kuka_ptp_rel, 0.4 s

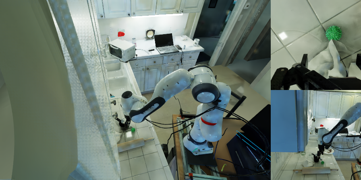R joints -4 10 -4 -132 1 141 3, 514 -75 83, -2 -1 -100, 21 98 -2, 84. Camera 419 492 1012, 6 -72 -69, -100 -9 0

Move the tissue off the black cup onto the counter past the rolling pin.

PTP_REL {A1 -0.13, A2 1.83, A3 0.16, A4 -0.06, A5 0.08, A6 1.93, A7 -0.05}
